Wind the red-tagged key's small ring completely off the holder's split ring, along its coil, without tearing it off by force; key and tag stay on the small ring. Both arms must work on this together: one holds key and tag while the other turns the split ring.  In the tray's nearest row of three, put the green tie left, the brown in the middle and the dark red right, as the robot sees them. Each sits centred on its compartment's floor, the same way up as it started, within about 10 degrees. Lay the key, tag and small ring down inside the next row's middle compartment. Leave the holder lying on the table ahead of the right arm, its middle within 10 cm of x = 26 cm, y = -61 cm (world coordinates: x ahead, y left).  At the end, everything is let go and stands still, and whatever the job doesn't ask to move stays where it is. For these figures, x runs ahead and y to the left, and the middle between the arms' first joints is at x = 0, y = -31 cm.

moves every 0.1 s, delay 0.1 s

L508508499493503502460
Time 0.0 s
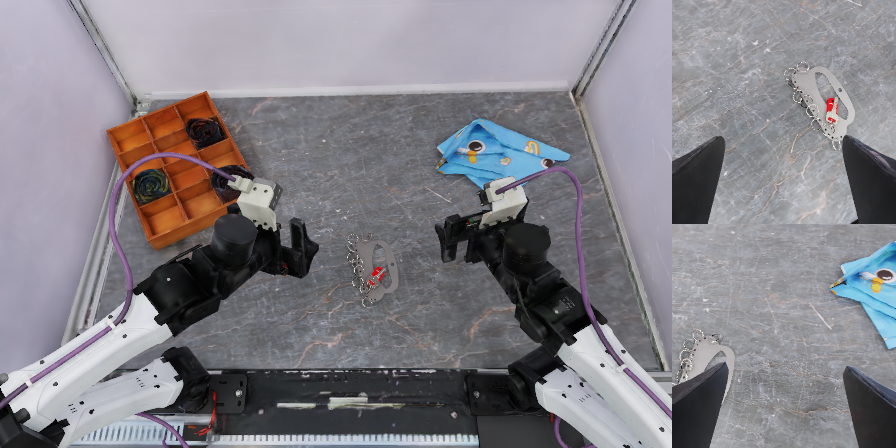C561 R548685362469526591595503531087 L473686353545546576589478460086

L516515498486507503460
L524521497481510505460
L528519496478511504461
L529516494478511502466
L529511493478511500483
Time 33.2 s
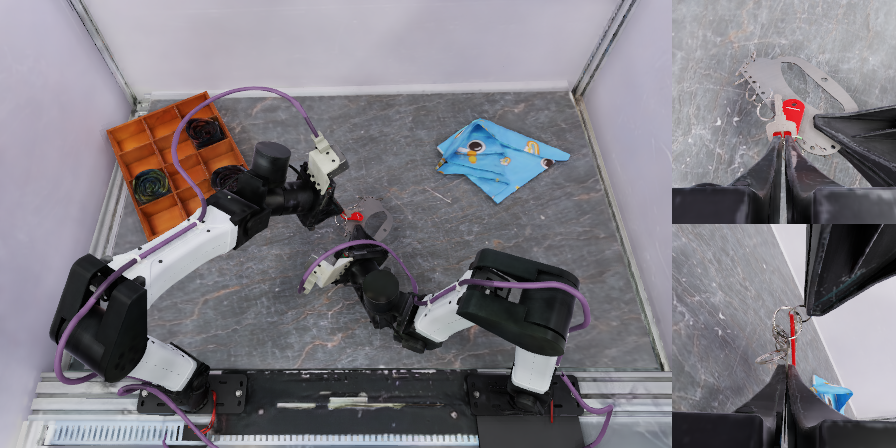C561 R500704367458508590545415528002 L494696374578550538548493412001

R506512504499505494499 L497488514507498502499
R506512504499505494499 L497488514508498502499
R506512504499505494499 L497488514508498502499
R506511504499505494499 L497488514508498502499
R506511504499505494499 L497488514508498502499
R506511504499505494499 L497488514508498501499
R506512504499505494499 L496484514507498502499
R506514505499505494499 L496481515507498503499
R506515505499505494499 L495478515507498503499
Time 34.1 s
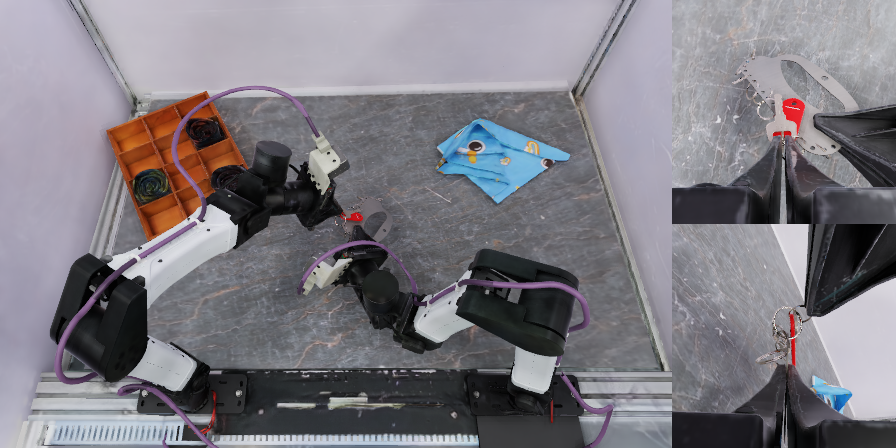C561 R500704367458508590544415528002 L494695374577551538548493412001

R507516506500505493499 L494477516507498503499
R507518506499505493499 L494475516507498503499
R508519507499505492499 L495473516507498503499
R508521506498505491499 L494470517508498503499
R509523506498505490499 L494467517508498502499
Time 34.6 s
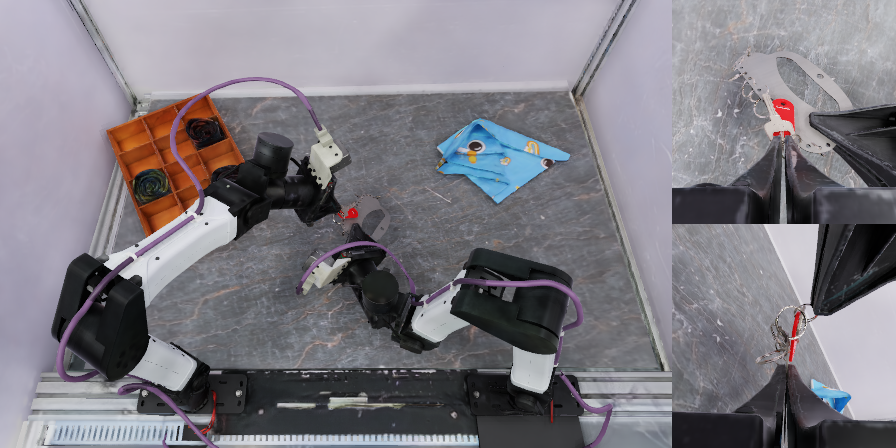C561 R499703368457505590546415526002 L493693374575555536548492413001

R510525506497505489499 L495466518509498502499
R511528505497505489499 L495466518509498501499
R511530505496505488499 L495466518510498501499
R511531505496505487499 L496466517510499500499
R511532505495505487499 L497465518510499500499
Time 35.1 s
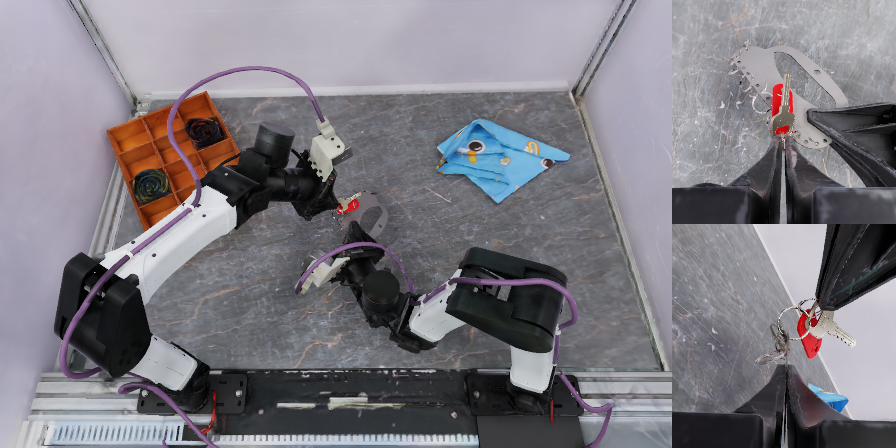C561 R498701368457501590548415524002 L492690374572560535549491413001

R512534505495505486499 L498463518511499500499
R512535505494505486499 L498464518511499499499
R513537505494505485499 L498466518512499498499
R513537505493505485499 L499467518513499497499
R514538504493506485499 L499468519513499497499
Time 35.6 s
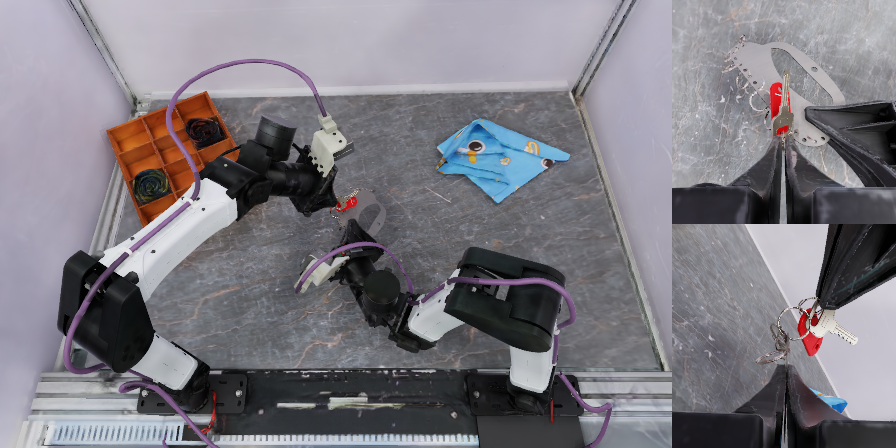C561 R498700368457499590549416522002 L492688374571563533549491413001

R513538504493506485499 L500468519513499497499
R514538504493506485499 L500468519513499497499
R514538505493506485499 L500468519513499497499
R514538504493506485499 L500468519513499496499
R514538504493506485499 L500468519514500496499
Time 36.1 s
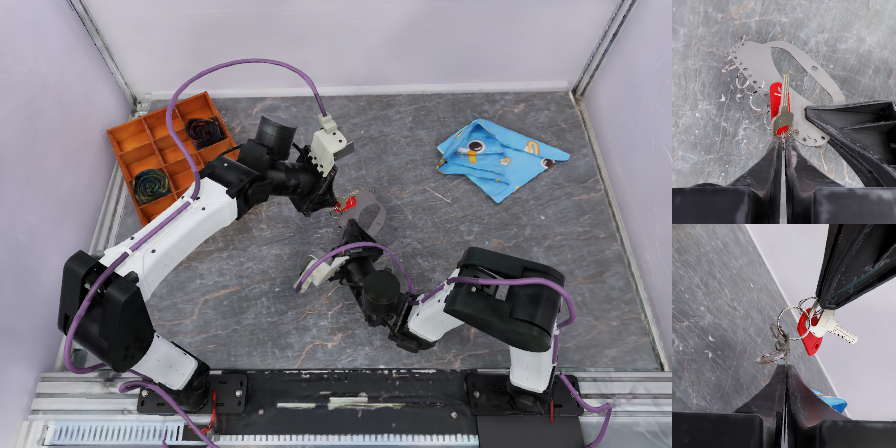C561 R498700369457499590549416522002 L492688374570563533549491413001

R514538504493506485499 L500468519514500496499
R514538505493506485499 L500468519514499496499
R514538505493506485499 L500468519513499496499
R514538504493506485499 L500468519513499496499
R514537504493506485499 L502474519513500497499
R514536503493506485499 L503480519512500498499
R513535503493506486499 L505485519512500499499
R513533503492506487499 L506490518512499499499
R512531502493506488499 L507492516512500499499
R512528502493506489499 L509495515511500499499
R511525502493505491499 L509499513510500500499
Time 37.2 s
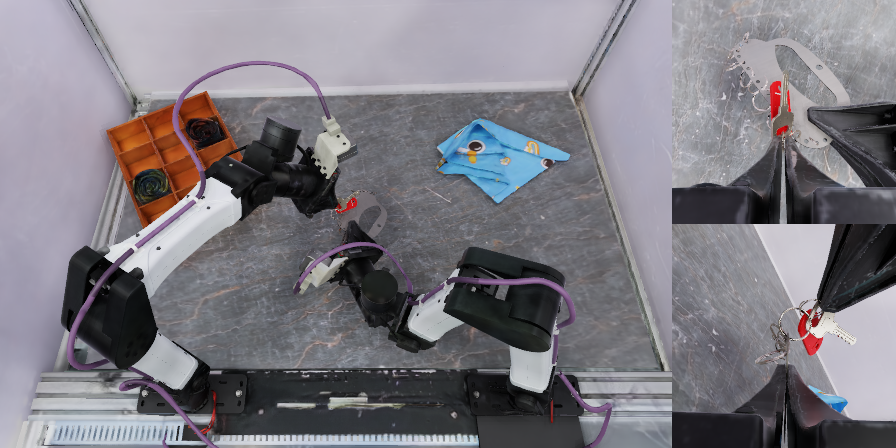C561 R498702368457502590546415524002 L492691375568565533550492414001

R510523502493505492499 L510502512509500500499
R512520503493505495499 L509500510509501500499
R513517505494504497499 L508497509508501499499
R514515507494504499499 L508496508507502498499
R516514508494504500499 L508497506507502498499
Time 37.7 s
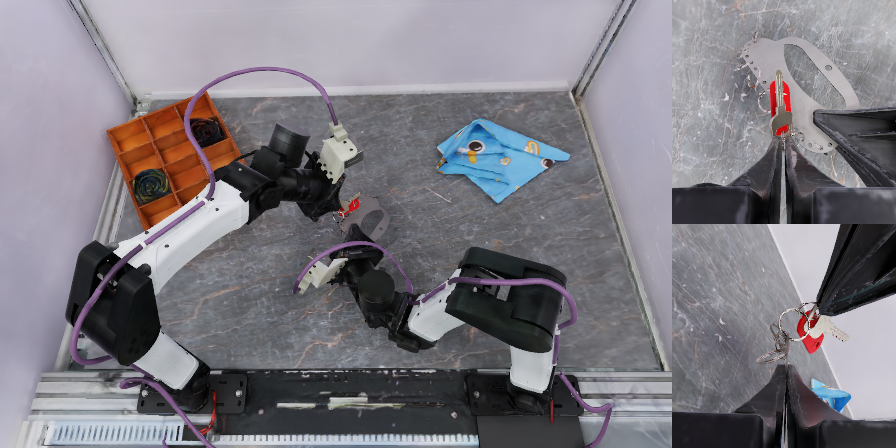C561 R499704368458506591545414526002 L493694375566566535551495414001

R516515508493503501499 L508499505506502499499
R516514508493502501499 L507500504505502499499
R516514509493502502499 L507501503504502500499
R516513509493503502499 L505502502503501500499
R516513510494503502499 L505504501503501501499
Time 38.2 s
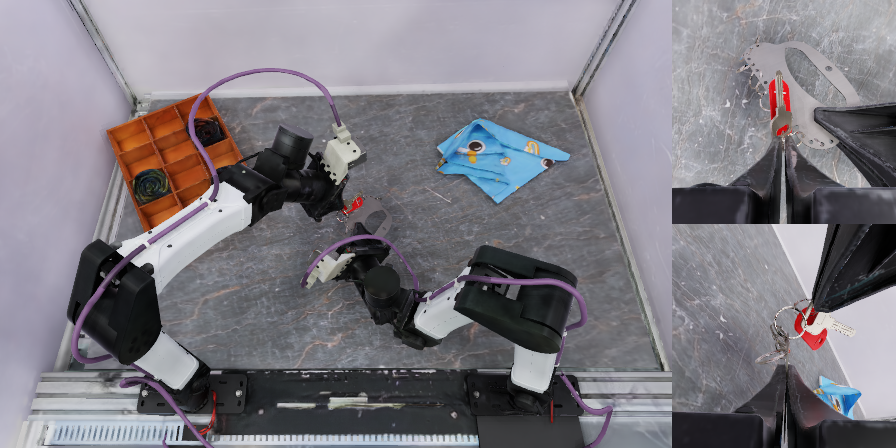C561 R501705369458508590549418530002 L495695376567565537550497414001

R517513510494503502499 L504506500
R518513510494503502499 L504508498501501502499
R518512511494503502499 L503509497
R516511509495504501499 L502507497
R514510508495504500499 L501506497
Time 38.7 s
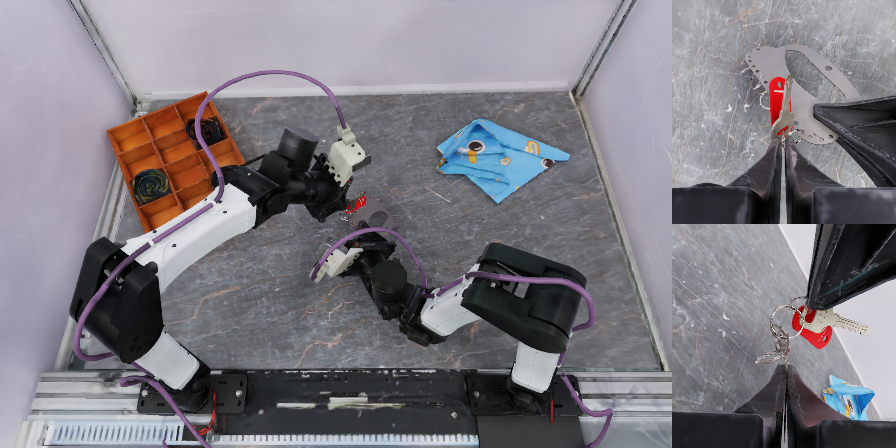C561 R503705371456509589553422534002 L496696377566565539551500414001

R513510507496505498499 L500506496
R513510507497505498499 L500506495
R514510507497505498499 L500506496
R513509507497505498499 L500505496
R512509507498505498499 L500504497
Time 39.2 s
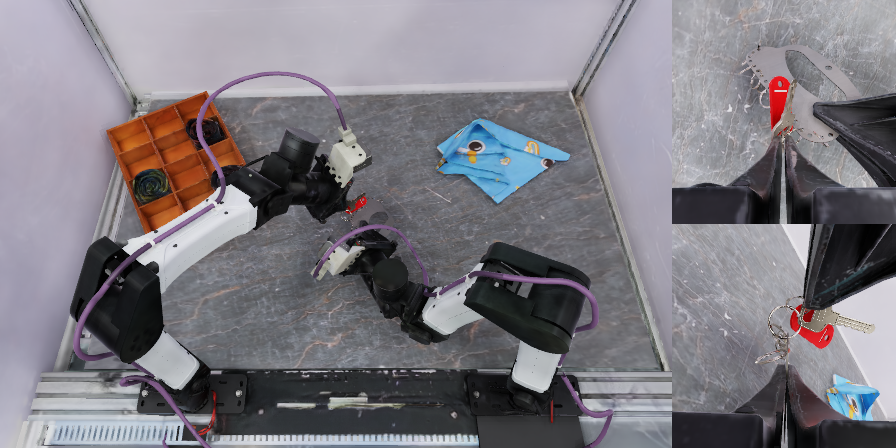C561 R504706371456510589554423535002 L497696376566565539551500414001

R511507505498504498499 L499503497
R509506504499504498499 L498502497
R508506503499503498499 L498502497
R508506503499503497499 L497502496
R508505503499503497499 L498502496
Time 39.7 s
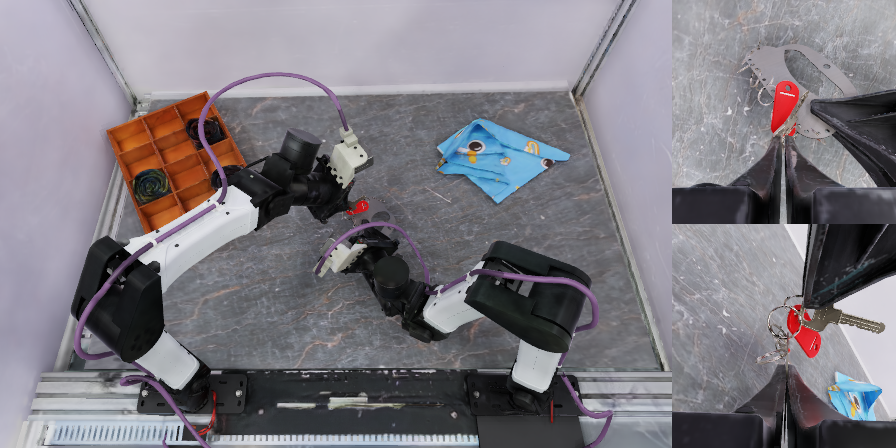C561 R504707372457511589554424536002 L497697377566564539550501413001

R505506501497503501499 L498502496
R503506500495503504499 L498502496
R501506500493503507499 L498502497
R499505499493503509499 L498502497
R497504499492503510499 L498501498
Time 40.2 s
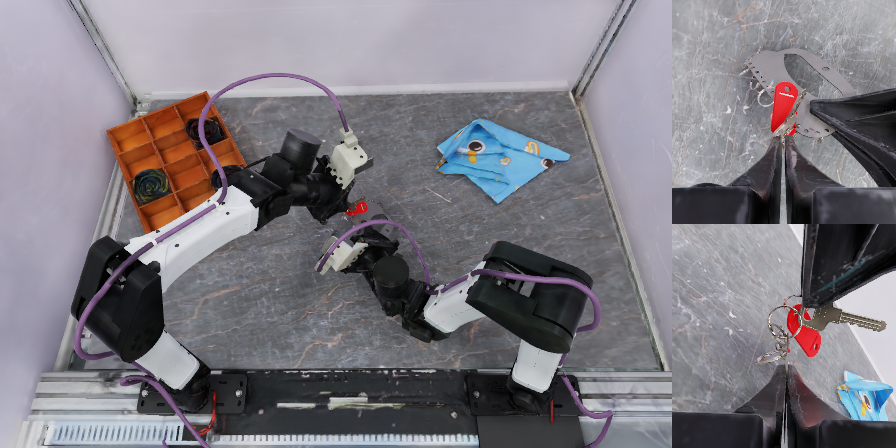C561 R504707372456512589558428539002 L497697376566565538550501413001

R496504499492503510499 L499500498
R494503499492503510499 L499500498
R493503498492502511499
R492504499493502508499
R493505499494501506499 L500499498
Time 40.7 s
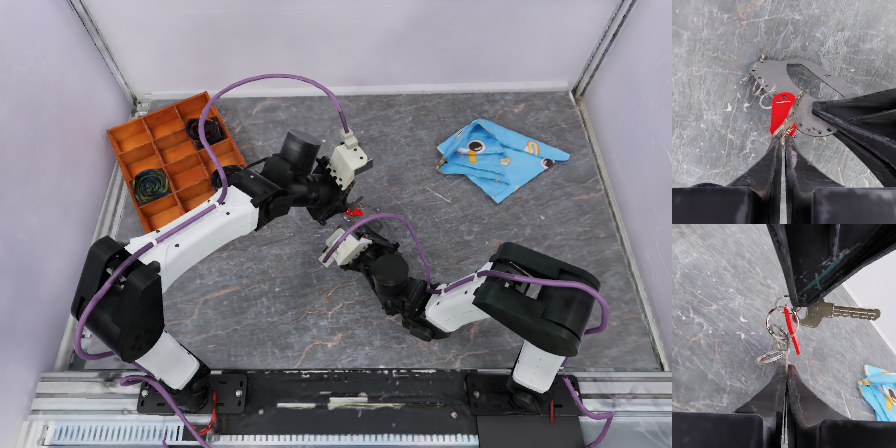C561 R503708371456514589567439542002 L496698376565566538550501413001

R493500500497501504499 L501497500
R494498500 L501497501
R494498500 L501497502
R495498500 L501496502
R495497500 L502496502
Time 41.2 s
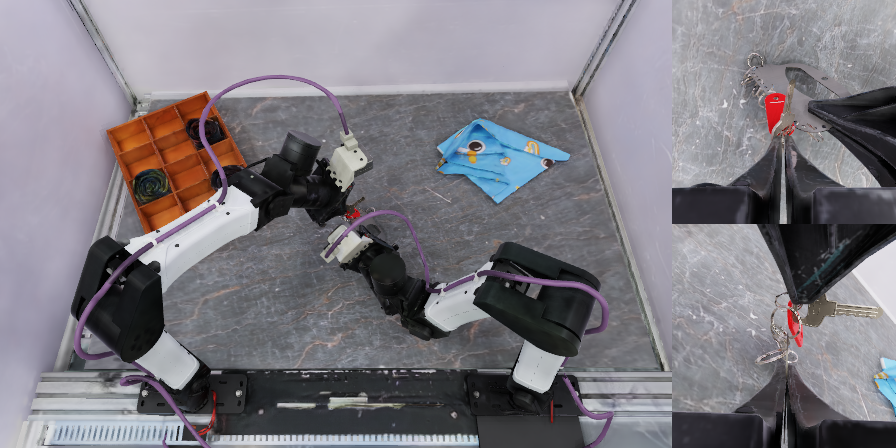C561 R503709371457516589570444544002 L496698375565567537549500413001

R496496500 L502496502
R496496500 L502496502
R496497499 L502496502
R496497499 L501496502
R497497499 L502496502
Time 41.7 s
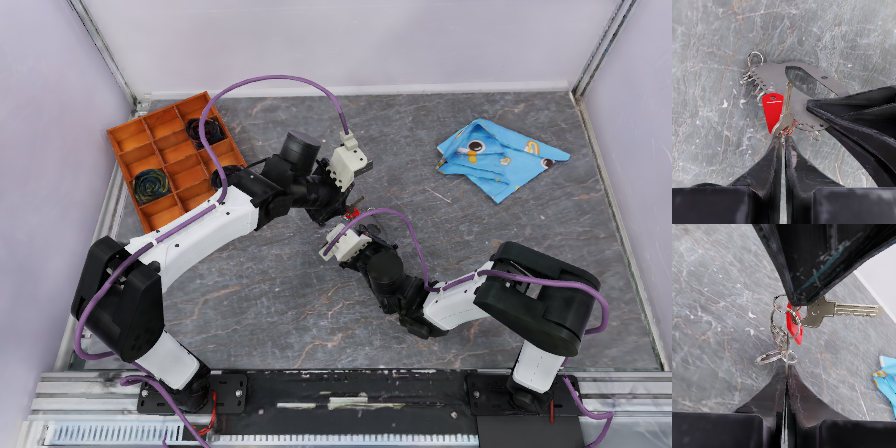C561 R503709371458517589570443543002 L496698375565567537549500413001

R498497500 L502496502
R498497500 L502497501
R498497500 L502497501
R498497500 L502497501
R498498500 L501497501
R497498500 L501497501
R497498500 L501498500
R497498500 L501498500
R498499500
R498499500
R498499500
R498499500
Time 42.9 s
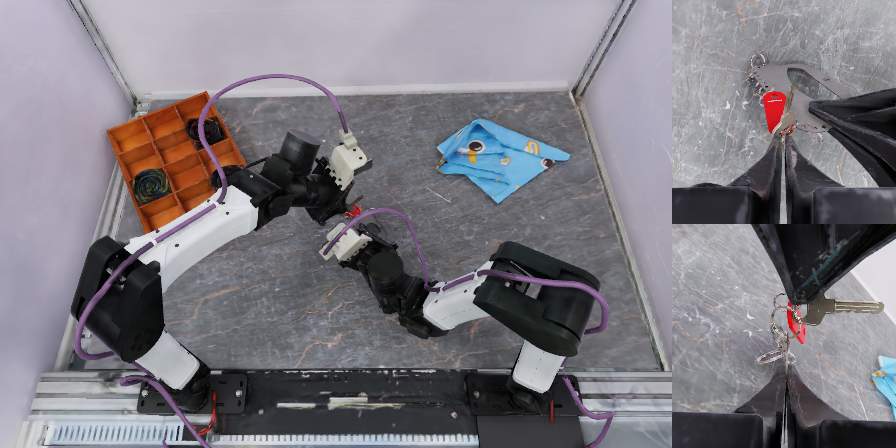C561 R503709372459516590571444543002 L496698376565566538550500413001

R498499500
R498499500 L500498499504501493499
R498499500 L499498499507501487499
L498498497510501481499
L499498497512502478499
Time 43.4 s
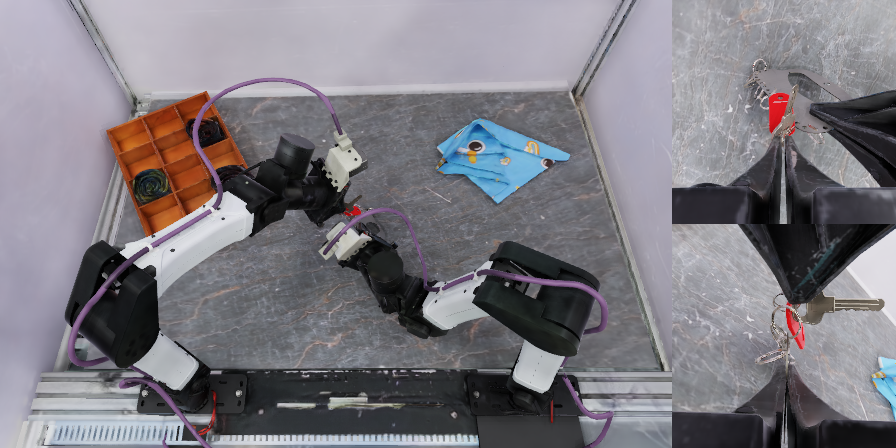C561 R503708372458515590571444543002 L495697376568561541551501414001

L501498499513502477499
L503497500513502476499
L503497500514502476499
L504495499514502475499
L504493499511503481499
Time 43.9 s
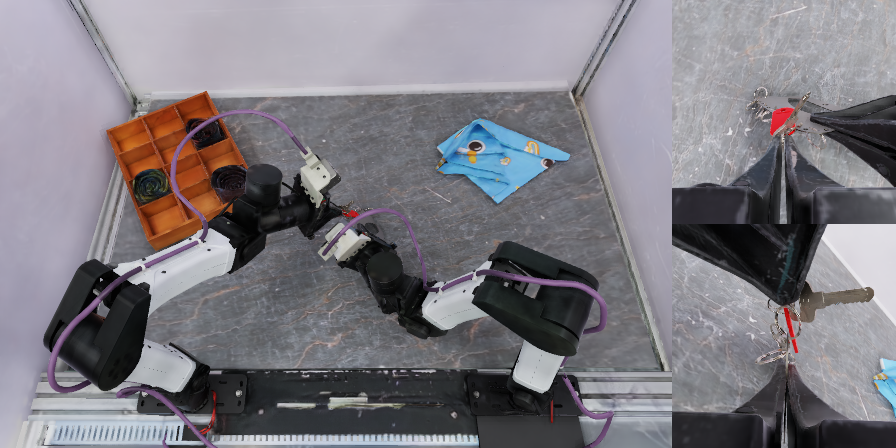C561 R502709371458516589571444543002 L493699375580534549552500415001

L505492499508503488499
L506494500505503493499
L504501499502502497499
R501503499 L503505498
R501503499 L503506498
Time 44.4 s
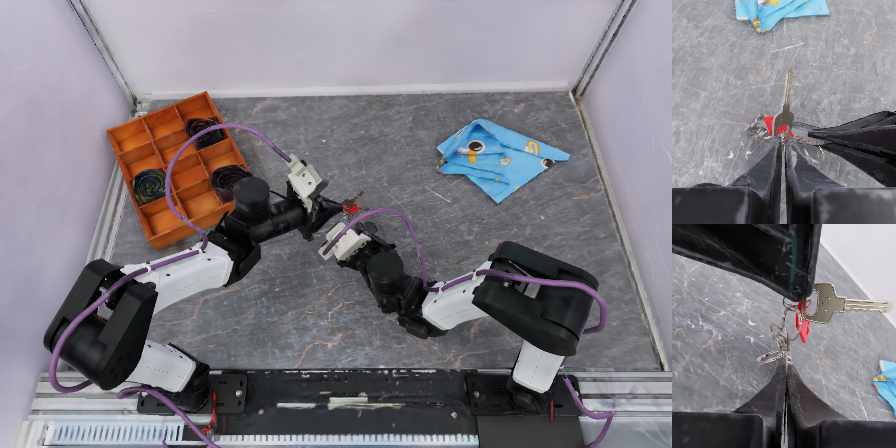C561 R502708372457514589571445543002 L494695376584520551552500414001

R502503499 L502506498
R502503499 L502506497
R501502499 L501505497
L501503497
L501503498
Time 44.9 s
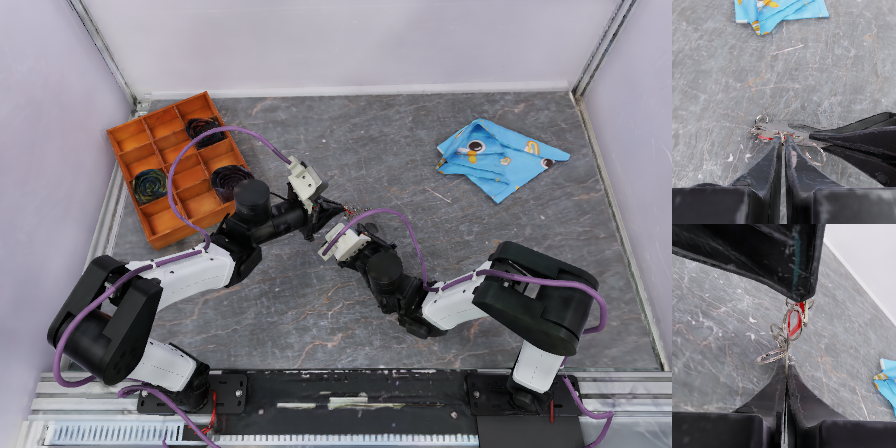C561 R502709371458516589571444543002 L495696376584518550551501414001

L501502498
L500503498
L500502499
L500502499
L500502499
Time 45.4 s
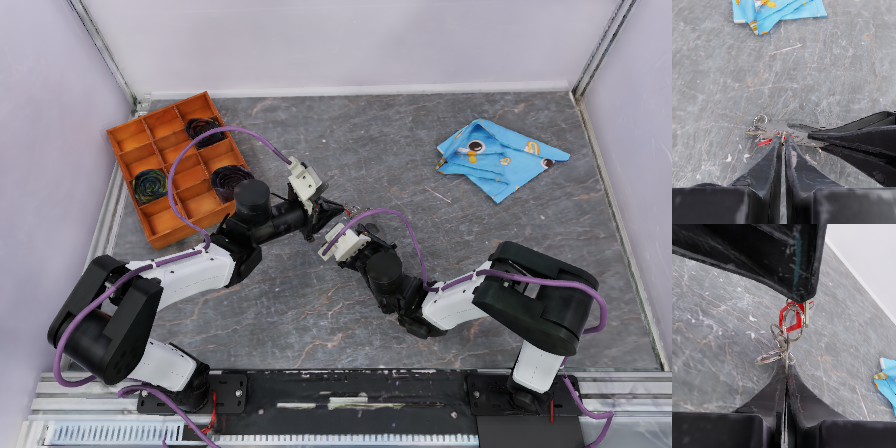C561 R502709371458516589570444543002 L495696375585519550551500414001

L500502499
L500502499
L500502499
L500502499
L500502499
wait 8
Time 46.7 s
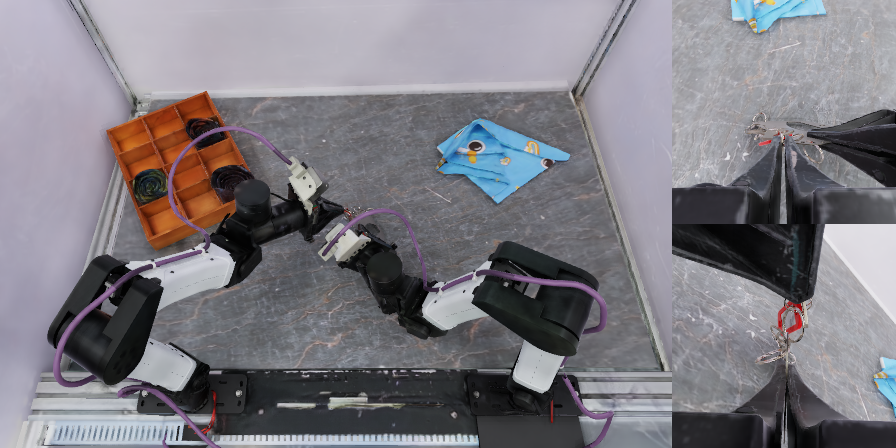C561 R502709371458516589570444543002 L495697375585519550550500414001

R498496499498497504499 L499498501
R496494498496495507499 L499495501
R494492496494492510499 L500493500
R491492495492490512499 L500489501
R491494496491490513499 L501486501
R489493495491490514499 L500485502
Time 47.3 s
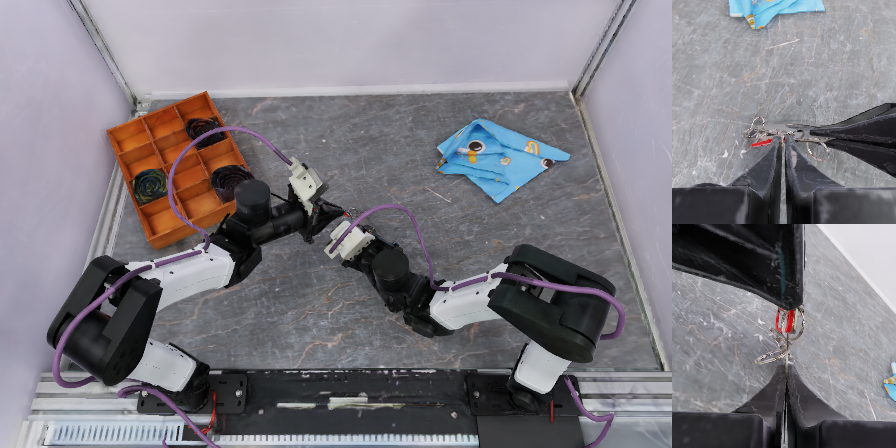C561 R502707370452517586571450550002 L494697375585520549550499414001

R488491494491489515499 L501484503
R487491494491489515499 L500484503
R488492494493490512499 L501485503
R489493495495492509499 L500487504
R489495495497494507499 L500489504
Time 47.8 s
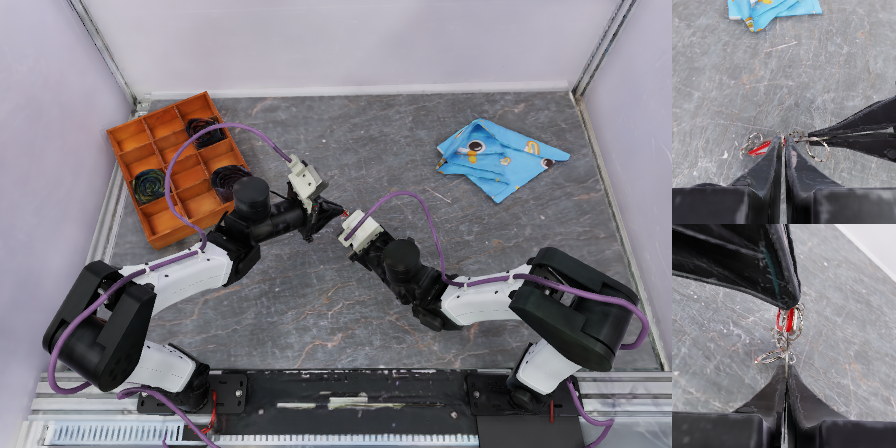C561 R501706370444519581572463558002 L494695374585521548550499413001

R490495496498495506499 L500489505
R491494497499496505499 L501488505503499499499
R491493497500496505499 L501487505503499499499
R491493497500496505499 L501487504503499499499
R492494497500496504499 L501488504503499498499
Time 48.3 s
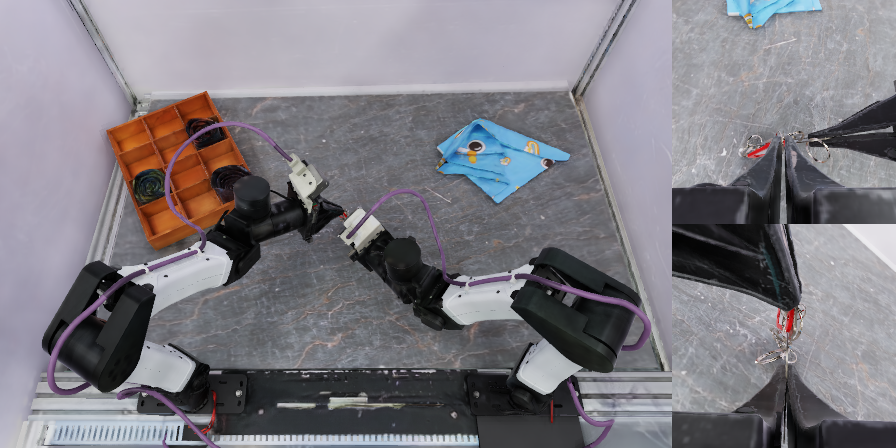C561 R501706369443519580573466560002 L494695374585522548550498413001

R494494499500497503499 L501489504504500498499
R498497501 L500493503503500499499
R502500503 L500495502
R503501503501503499499 L500496501
R503501503501503499499 L500496501
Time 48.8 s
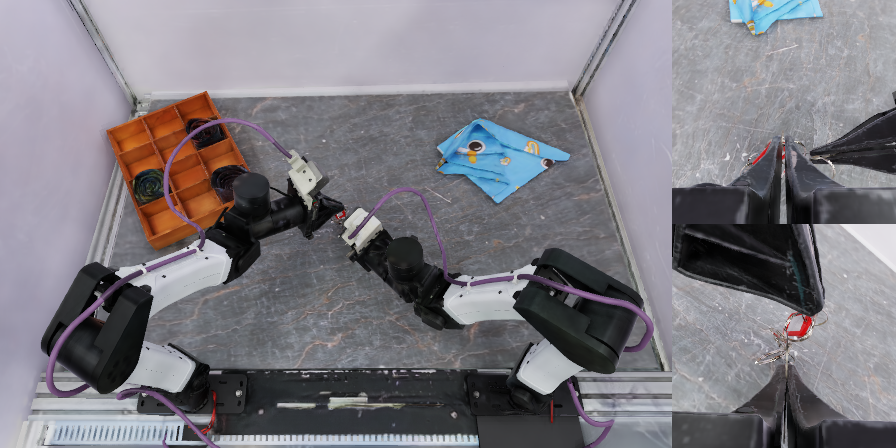C561 R498704368438517576570470564002 L495693375585521549550499413001

R503501503 L500497501
R503502503
R503502503
R502502502
R501502501
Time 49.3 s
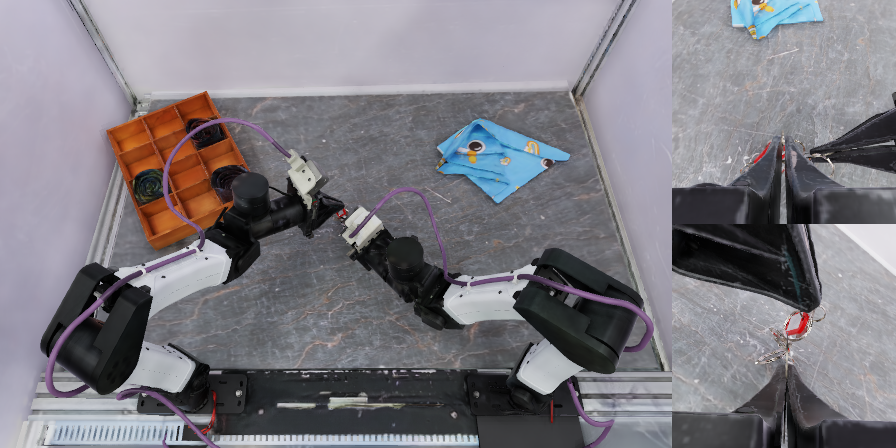C561 R499704369439516578572470563002 L495692375585519549550499413001

R500502501
R499502500
R499502500
hold
hold
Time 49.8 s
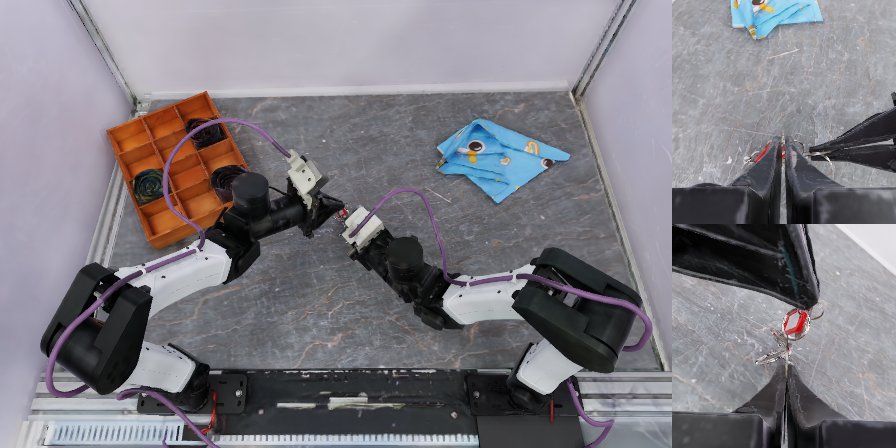C561 R499704369440517578572469562002 L495692375585519549550500413001

hold
R499501499501502497499 L499503500501500498499
R499501498502504495499 L499505500502500496499
R499501497503506494499 L499508499503500494499
R501505495504507492499 L498514498503500493499
R503508495503509491499 L498517498502500492499
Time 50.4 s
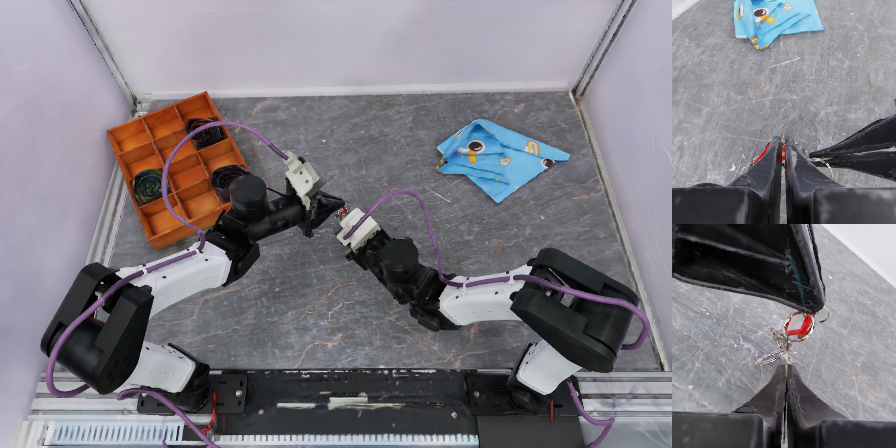C561 R498703369443515581574465558002 L495691375586514549550502413001

R504507496504510491499 L498517499501499491499
R503503497504510491499 L498513499502499491499
R504501497505510491499 L498511499502499490499
R504501498503507494499 L497508499501499492499
R504502498502504496499 L497507499500499495499
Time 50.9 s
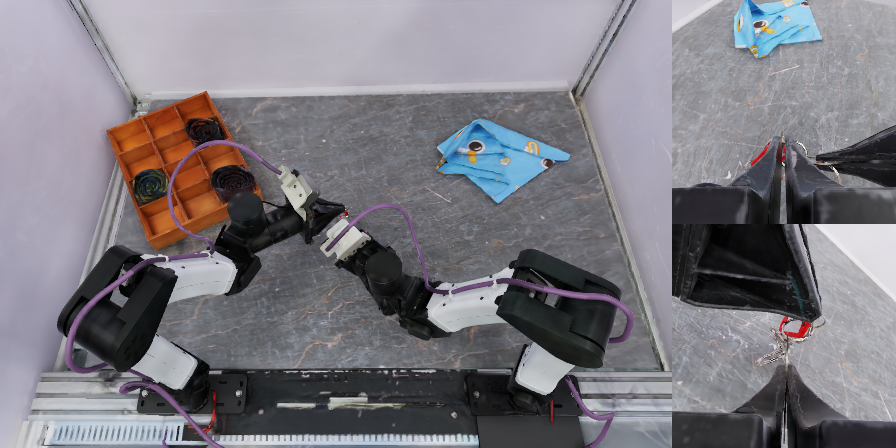C561 R498704367453516587575455548002 L495695375587505549549502413001

R503502499501502498499 L497505499498499497499
R501502498 L497507499497499498499
R500503497 L496511499496499499499
R500504497 L496512499495498500499
R499504497 L496513499495498500499
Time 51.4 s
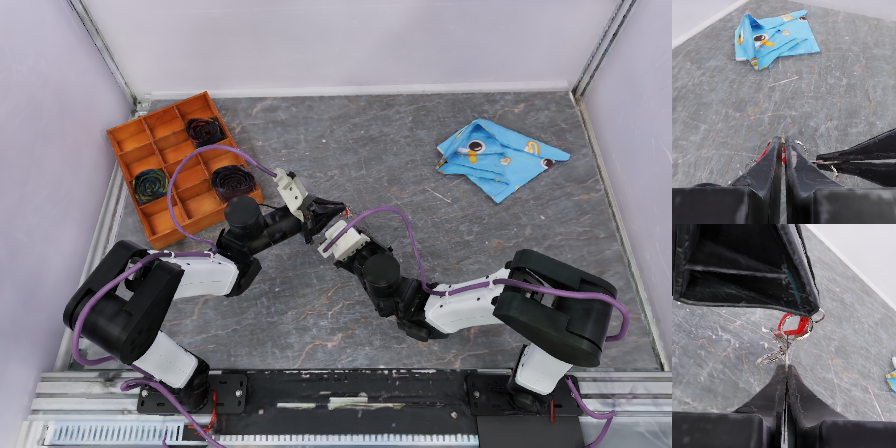C561 R499704368457514589576453545002 L495694375587500549549503413001

R500504498 L498510499496499501499
R501504499 L499508500497499501499
R502503500 L499506500
R502502500 L499505500
R502502500 L499504500
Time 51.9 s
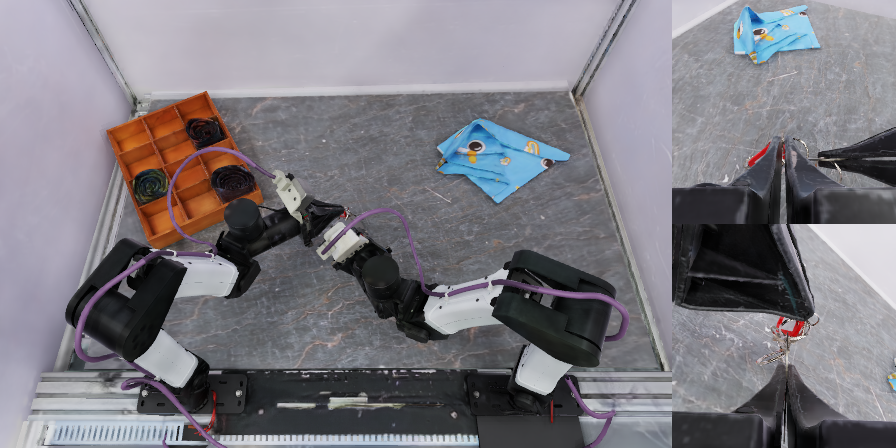C561 R499704367456515589576453545002 L494696375587501549549500413001

R502502500 L500503500
R501502500 L500502500
R501502500 L500502500
L500502500
hold
hold
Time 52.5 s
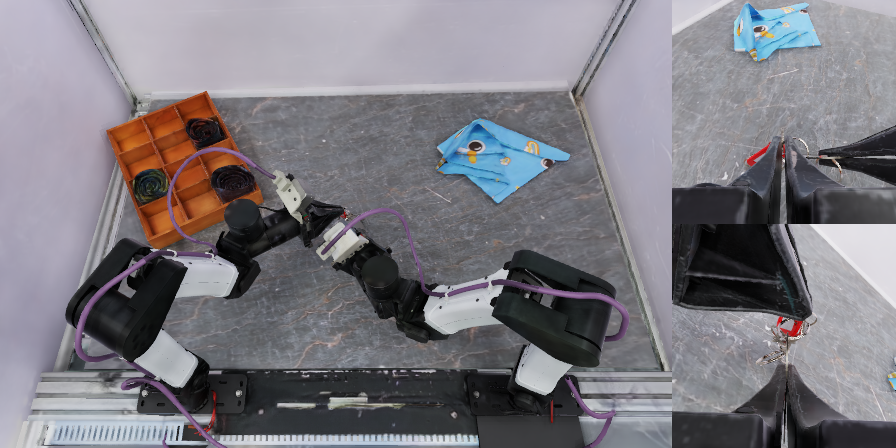C561 R499704367456515589575452545002 L494696375587501550550500413001

hold
hold
hold
hold
hold
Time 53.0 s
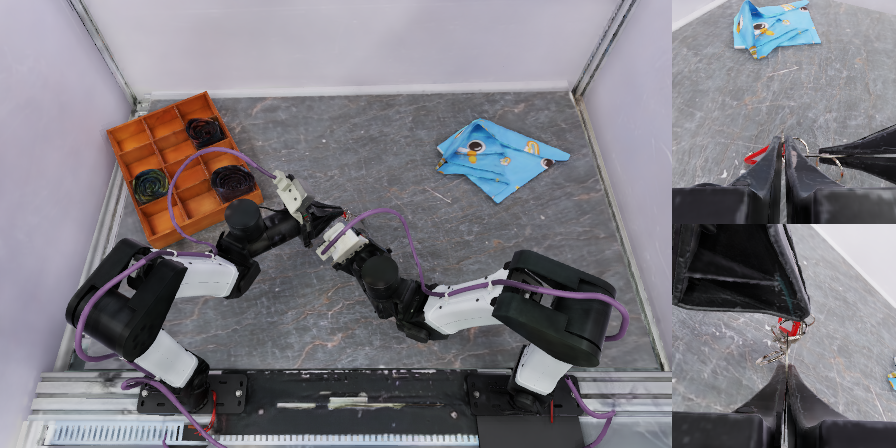C561 R499704367456515589575452546002 L494697375587502550550499413001

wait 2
R499499499497500504499 L500497500
R498497499495500508499 L501495500
R496496499492500512499 L501493500
R493493498491499516499 L500490500
R492488498491499519499 L501485500
